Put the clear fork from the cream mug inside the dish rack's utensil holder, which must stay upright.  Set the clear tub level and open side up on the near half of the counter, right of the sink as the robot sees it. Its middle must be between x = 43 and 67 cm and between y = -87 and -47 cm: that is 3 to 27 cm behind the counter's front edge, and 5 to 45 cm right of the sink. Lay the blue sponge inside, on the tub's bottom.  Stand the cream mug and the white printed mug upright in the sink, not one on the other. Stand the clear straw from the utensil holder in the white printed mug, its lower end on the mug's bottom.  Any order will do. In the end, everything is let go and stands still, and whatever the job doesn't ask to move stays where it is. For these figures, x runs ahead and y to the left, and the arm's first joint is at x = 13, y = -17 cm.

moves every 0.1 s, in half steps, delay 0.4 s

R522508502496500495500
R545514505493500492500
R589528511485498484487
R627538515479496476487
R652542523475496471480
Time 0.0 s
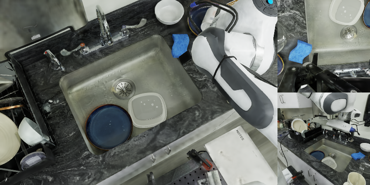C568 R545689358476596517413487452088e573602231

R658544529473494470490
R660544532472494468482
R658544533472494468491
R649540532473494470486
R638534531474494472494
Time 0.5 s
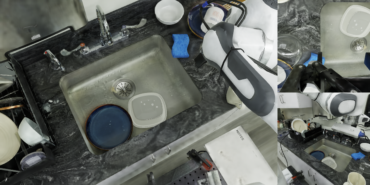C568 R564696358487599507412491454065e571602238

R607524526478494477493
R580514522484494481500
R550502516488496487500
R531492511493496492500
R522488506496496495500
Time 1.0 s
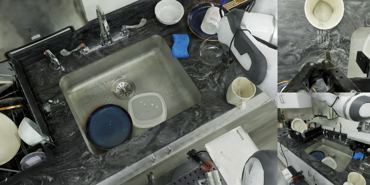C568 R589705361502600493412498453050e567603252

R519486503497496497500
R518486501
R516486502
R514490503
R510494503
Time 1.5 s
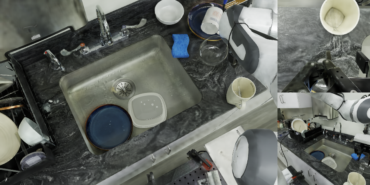C568 R593707363506599489412500452048e565604259

R505500502
hold
hold
hold
hold
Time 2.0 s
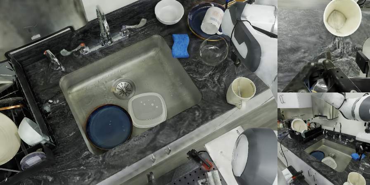C568 R595705363507599488413501451048e565604259

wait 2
R496508495500496500500
R494516491500492500500
R494522490500490500500
R491526489500490500500
R493540488503492501500
R494554491504494500500
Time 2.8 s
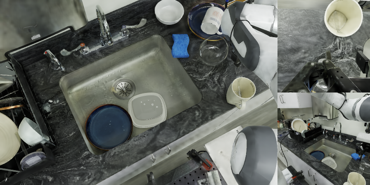C568 R596705364508599488413501450048e565604260

R495566493504496500500
R498574494
R498564496
R499552498507500501500
R498534501507500501500
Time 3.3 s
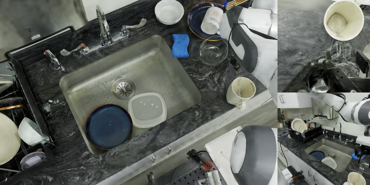C568 R595710362508599486415499447048e565605261

R496522502508502503500
R494514502508502503500
R494512502508502503500
R493512503508500503460
R493512503508500503460
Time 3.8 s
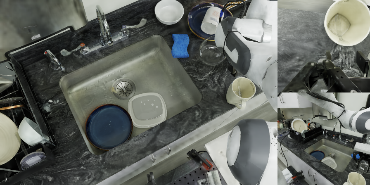C568 R596718360510598485416500446048e564605264

R492510501506500504460
R493504499506502504466
R493500499503502503476
R497500497503500501477
R497498497501500502478
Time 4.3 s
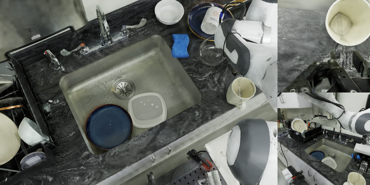C568 R596720361510599487416501446025e564605263

R497498497501500502478
R497498499
hold
hold
hold
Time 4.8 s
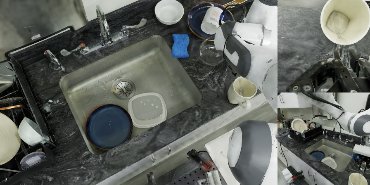C568 R596720361508599489416501446023e565605262

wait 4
R499470503
R496442506
R491386510
R486342512
R462322507498490501490
R441324498499480503490
R411356482502460510490
R391386471502444516490
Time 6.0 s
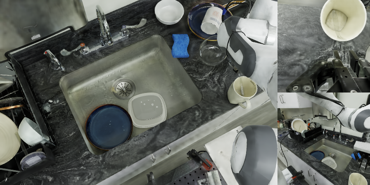C568 R595712362506599490416500446022e565604259

R371412459505434522490
R358426452507428527490
R345440442508426529490
R340450429508424531490
R334460416507434527490
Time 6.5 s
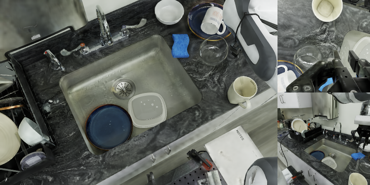C568 R579683361498600496432496427022e569602246

R331466409505446522490
R332476400503456518490
R332484393502460516490
R335490392502462514490
R338494393503464514490
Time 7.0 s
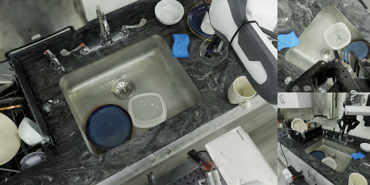C568 R552673354481598499467493406022e573602236

R339496397505466513490
R339498401506468515490
R338500404506468515490
R338500404506468515490
R337500406508468514490
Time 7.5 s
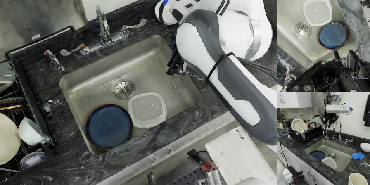C568 R517669333471595494496492400022e578604226

R337498406508468514490
R338498408508468514490
R336498409505468513490
R335500412505468513490
R331502413505466513490
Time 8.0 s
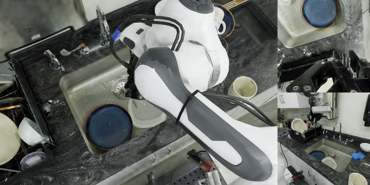C568 R486668315462592491518497402022e580604224

R326504417505466513490
R322500419505466511490
R316498419505466511490
R312496419505466511490
R309500418505464511490
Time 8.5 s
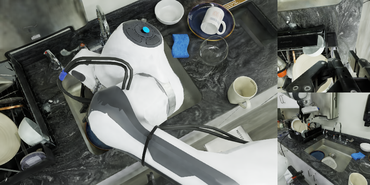C568 R460666298456589487536504407022e578604227

R307504418505464511490
R318514425503474507490
R330524431500484504490
R363526450498492501490
R393522464
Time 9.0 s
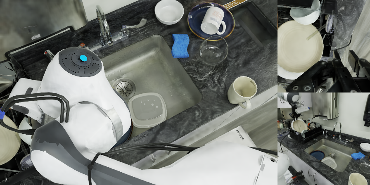C568 R431665280451585480554512417022e567601234

R427514480
R451506490
R467502494
R474502493
R475504493
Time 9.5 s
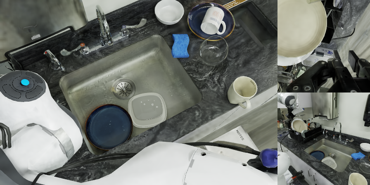C568 R408668270450584477562515423022e551602240

R477506492
R479506491
R484506493
R491504499
hold
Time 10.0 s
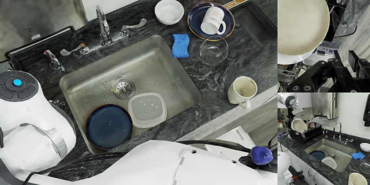C568 R406668269450583476561514422022e549602242

R503500503
R505498502
R507500501
R507500501
R506500500
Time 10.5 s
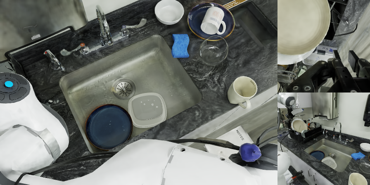C568 R403669268450583476561513422022e546603242

R506500500
R506500500
R506500500
R506500500
R502500495497500497490
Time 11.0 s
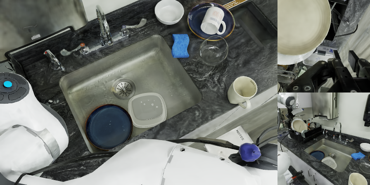C568 R403669269451584476561513422022e546603242

R499500492493500494490
R498498490493500492490
R494498490493498492490
R491498495494498496490
R488502498
R486522502
R484538504
R483564505
R479584506
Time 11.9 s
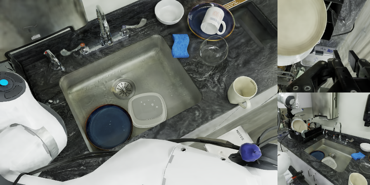C568 R404668267453584474561510421022e545603243

R478596509
R475602508
R476602505
R476600503499498507490
R477590503499498507490
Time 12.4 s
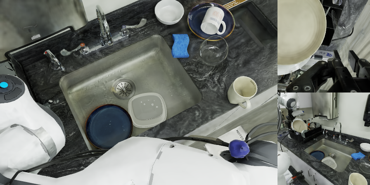C568 R403676268456586473561507421022e542604244

R479580502499500507490
R483558500500500506490
R485542500500500506490
R488524498500498506490
R490514497499498507490
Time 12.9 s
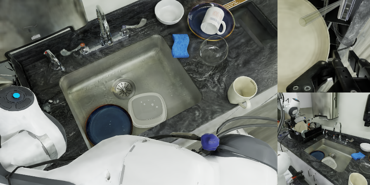C568 R400695270456586473561506421022e536606247

R490508497499500507490
R490508497499500507490
R491508499500500506522
R491508499500500506522
R493508499500500504522
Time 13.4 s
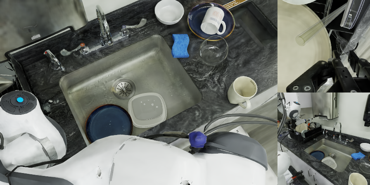C568 R400699270456586473562506421022e533607248

R495508498499500503514
R497504499
hold
hold
hold
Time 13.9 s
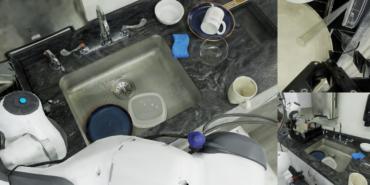C568 R399700270454585472561507421044e533607248

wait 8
R505480502
R511460506
R524426512
R536396520
R581398534
R621414548
R662454559500500494500
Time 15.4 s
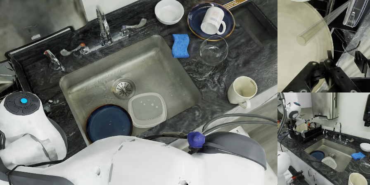C568 R398699270453584473561509421044e534607247

R693490562501498493500
R710512560501498493500
R716520553500498494500
R713518547
R712516544
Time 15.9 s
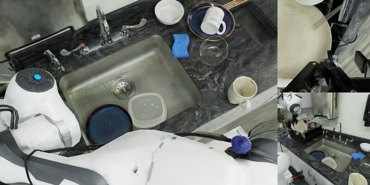C568 R414683279451583473560510421044e548603243

R709516543
R709516543500496496500
R709518541500500494500
R706518540500506494500
R703520538500520489500
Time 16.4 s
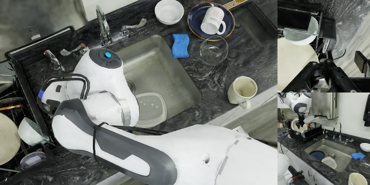C568 R448686292452583473560509420044e568602236

R701520537500534485500
R700522535499544481500
R698522532498550479500
R698522532498552479500
R698522532498554479500
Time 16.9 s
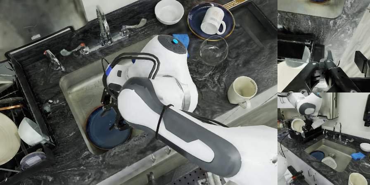C568 R483690304452585478553508415044e582605225

R697524533498556479500
R695524533496556480500
R695526533495556478500
R694526536495556478500
R693526538495558478500
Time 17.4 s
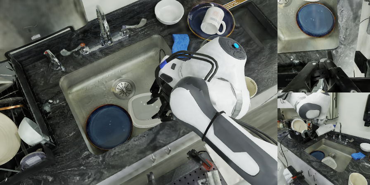C568 R517694315457590494524505403044e586610210

R691526541495558478500
R692528547495558478500
R694530553495558478500
R696536559495558478500
R699542560493558477500
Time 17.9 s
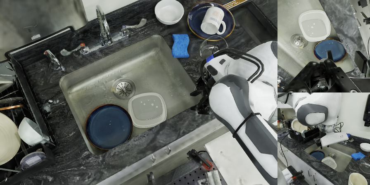C568 R551698323467594507490504401044e581611203

R683556551492542481500
R668566542492526486500
R631560531491514489500
R601550521492506490500
R569530515493502492500
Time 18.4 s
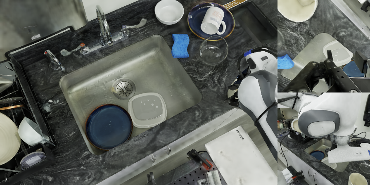C568 R583704332479596517458507410044e576608208

R543516511495500493500
R529506508496500495500
R522500506
R519500505
R519500503
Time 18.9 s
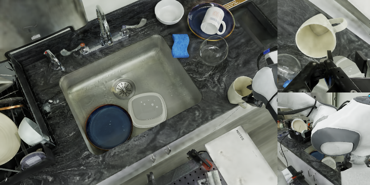C568 R598712335483597516453506412044e575604219

R516500502
R512502502
R506502500
hold
hold
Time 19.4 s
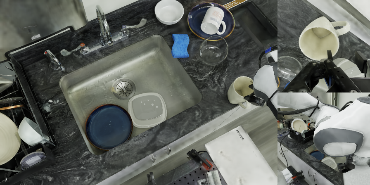C568 R600712336484597516452506412044e575604221

R498498496
R498498496
R498498496
R497498497
R497498497
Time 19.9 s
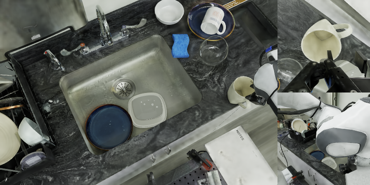C568 R601713336485598515453506412044e575604223

R497498497
R497498497
R497496497
R497496499
R494502500502508499500
R490508502502516499500
R485518506502528499496
R480528508502538499500
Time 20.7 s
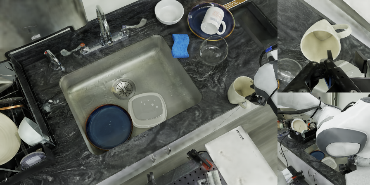C568 R601713336484598514453505412044e575604223

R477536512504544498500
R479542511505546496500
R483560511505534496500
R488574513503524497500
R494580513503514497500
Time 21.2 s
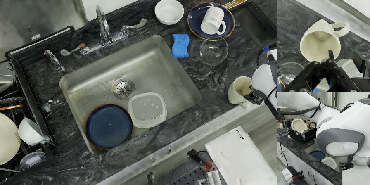C568 R599714337485598515442503419040e575604223

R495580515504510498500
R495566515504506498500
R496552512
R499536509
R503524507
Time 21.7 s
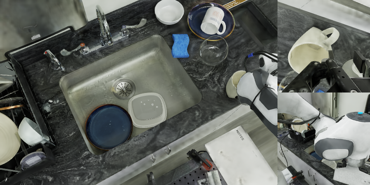C568 R596722338489598517430504429040e574603227

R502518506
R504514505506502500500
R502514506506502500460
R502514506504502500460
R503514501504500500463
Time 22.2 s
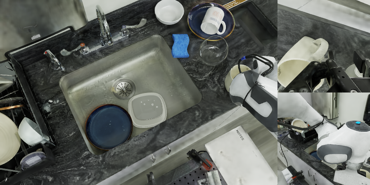C568 R595728339490598516429504430040e573602233

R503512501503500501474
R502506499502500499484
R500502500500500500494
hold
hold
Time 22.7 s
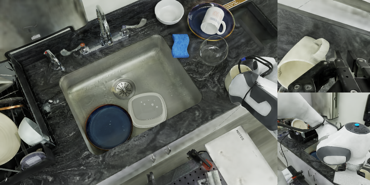C568 R595729340490598518428505431012e573602234

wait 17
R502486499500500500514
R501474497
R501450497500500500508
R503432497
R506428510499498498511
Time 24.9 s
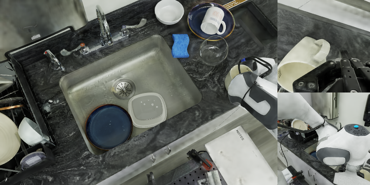C568 R595730340490598519428506431003e573602234

R510434524499494498515
R512458536497492499523
R515482543497488497513
R511500539497488497515
R509512533495490498507
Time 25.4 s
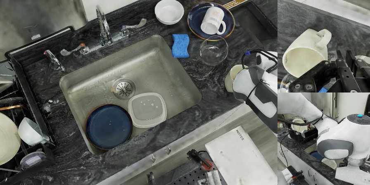C568 R595721342488597520429506429018e573602230

R509518522495494498500
R510516513495496498500
R508514510
R507510506
R506510504
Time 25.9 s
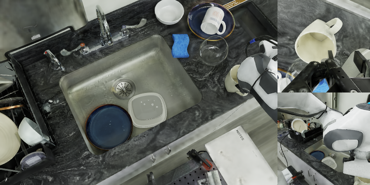C568 R596715348488597520433507426041e573602232

R506510504
R506510504
R505506502
R503504501
hold
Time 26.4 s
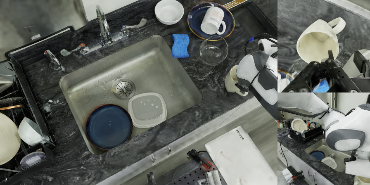C568 R596716349489598519434507425041e573602235

hold
hold
hold
R496510502
R495524504
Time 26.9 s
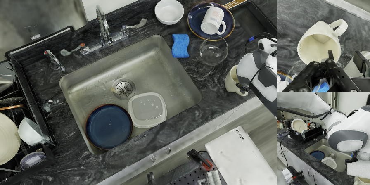C568 R597717350489598518435506425041e573602237

R493544509
R494560513
R496566517
R498566516
R501552513
R504540509
R504524505
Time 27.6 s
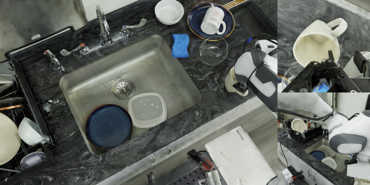C568 R595722350487598516435504424041e572602240

R506514504506502498500
R505508502506502498500
R503504503506502498500
R503504503506502498460
R503504503506502498460
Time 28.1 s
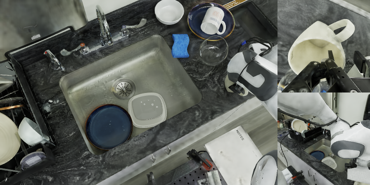C568 R595729352487598515435503424041e571602248

R503506501504502498462
R501506497504500498473
R498506496502500499483
R499502498502500499493
R498502496500500500494
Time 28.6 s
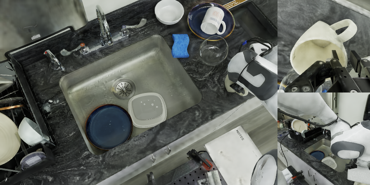C568 R595729353488598517434505425018e571602248

R498502496500500500494
R498502496500500500494
R498502496
R498502496
R498502496
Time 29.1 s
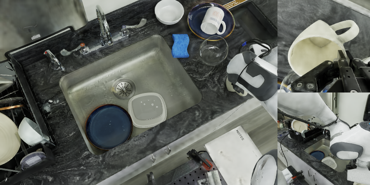C568 R595730353488598518434506425006e571602248

R498502496
R498502496
R498502496
R498502496
hold
R498502496
R498502496
R498502496
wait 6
R497474497
R493446499
R446426505498512501494
R399406517500524500494
R353412531504534500494
R329428535506540500494
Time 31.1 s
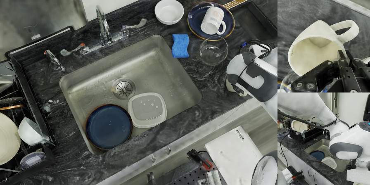C568 R595730352488598518435506424006e571602247

R323448533506542500494
R325462536506544500494
R328470548507548497494
R329476556509548496494
R333490578509550496494
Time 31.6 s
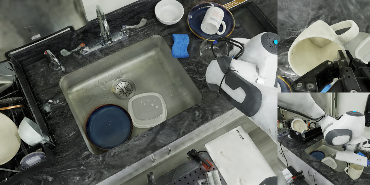C568 R569723353491598516423503436006e568601241

R336502601508552499494
R351522634508548499494
R362540660506544500494
R384560683506540498494
R399574698506538498494
